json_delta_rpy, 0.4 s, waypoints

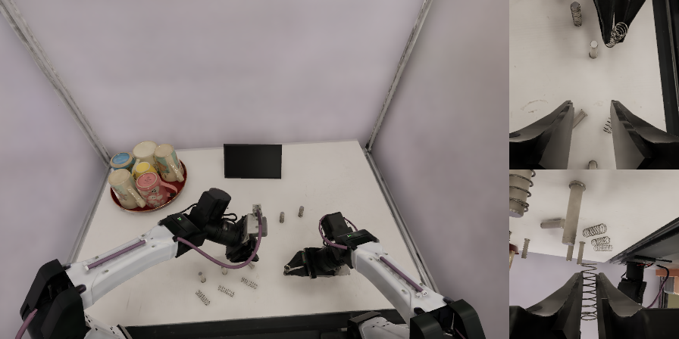R 182 -143 88, 8 54 -84, -99 -7 -14, 14. L 215 -46 156, -8 -82 -57, -100 7 3, 36. Camera -105 -46 859, 66 -1 -75, -5 -100 -3

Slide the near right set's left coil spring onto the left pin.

{"right": {"position": {"x": 21.5, "y": -2.7, "z": 5.2}, "rotation": {"roll": 2.3, "pitch": 9.4, "yaw": -8.1}, "grip": 0.00}, "left": {"position": {"x": -3.8, "y": -56.4, "z": 10.9}, "rotation": {"roll": -0.6, "pitch": -0.7, "yaw": -0.3}}}
